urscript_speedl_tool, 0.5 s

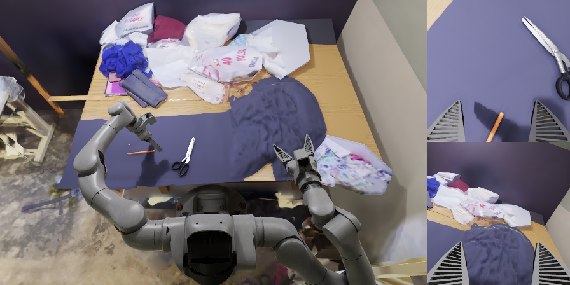R 300 869 495, -4 38 93, 94 -30 16, 119. L -337 1222 697, 26 97 5, 56 -11 -82, 119. Camera 1285, -1 87 49, 100 1 0

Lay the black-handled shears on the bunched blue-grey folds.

speedl(in_tool([0.000, 0.000, 0.000, 0.00, 0.00, 0.00]), a=5) # right
rq_move(3) # right
speedl(in_tool([-0.072, -0.022, 0.020, 0.03, -0.21, 0.55]), a=5) # left
rq_move(2) # left
